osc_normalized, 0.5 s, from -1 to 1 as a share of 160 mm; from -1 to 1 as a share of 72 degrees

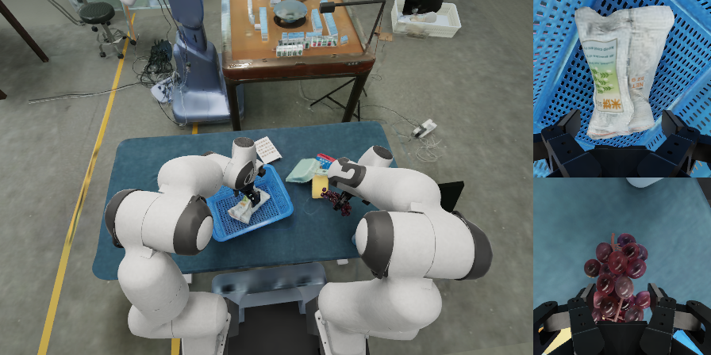R 411 -291 107, -11 22 -97, -77 60 22, 54. L 443 105 85, -22 7 -97, -60 -80 8, 85. Camera -32 4 1146, 48 0 -88, -2 -100 -2

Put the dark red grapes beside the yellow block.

[-0.008, -0.331, -0.390, 0.030, 0.014, -0.010, 0.66, 0.001, 0.003, -0.002, 0.000, 0.000, 0.000, -1.00]
